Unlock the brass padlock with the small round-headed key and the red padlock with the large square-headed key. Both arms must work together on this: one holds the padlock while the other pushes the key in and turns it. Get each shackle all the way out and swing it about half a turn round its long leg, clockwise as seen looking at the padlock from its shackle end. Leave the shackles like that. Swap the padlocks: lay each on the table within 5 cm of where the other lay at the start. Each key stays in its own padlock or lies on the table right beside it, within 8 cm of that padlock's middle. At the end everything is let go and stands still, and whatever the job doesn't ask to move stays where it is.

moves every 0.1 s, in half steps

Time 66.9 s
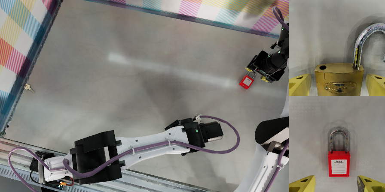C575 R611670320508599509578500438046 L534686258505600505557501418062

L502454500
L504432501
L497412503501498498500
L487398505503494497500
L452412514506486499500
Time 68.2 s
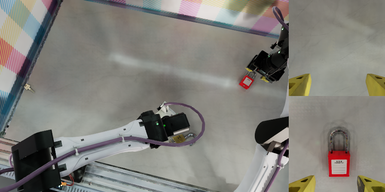C575 R611670320508599509578500438046 L504673266500599516577510437062

L433456539520462483500
L433458539520462483500
L431462538520464483500
L429462538521464485500
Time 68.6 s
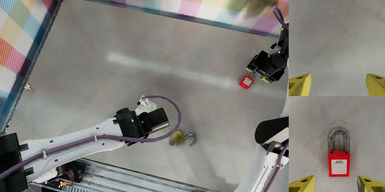C575 R611670320508599509578500438046 L491672271499597523587512452062

L427464539521464485500
L428466541521464485500
L425468539521464486500
L425470539521464486500
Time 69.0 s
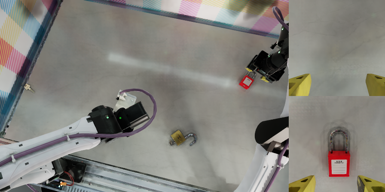C575 R611670320508599509578500438046 L477670276497596529594513468062

L427470537521464486500
L425472537521464486500
L425474537522466488500
L423476538522466488500
